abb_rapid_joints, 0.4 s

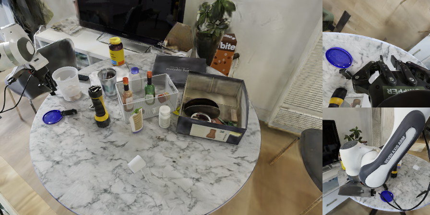R joints 54 50 -10 -95 -8 145 98, 484 456 29, 12 -14 -98, 70 72 -2, 31. Camera 133 -467 742, 58 41 -70, 60 -80 2
MoveAbsJ [54.1,50.2,-9.8,-94.7,-8.3,144.6,98.1], vmax, fine, tool0;
g_MoveTo 30.6;

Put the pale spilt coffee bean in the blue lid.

MoveAbsJ [53.2,51.4,-9.2,-94.1,-7.4,146.5,97.3], vmax, fine, tool0;
g_MoveTo 30.8;
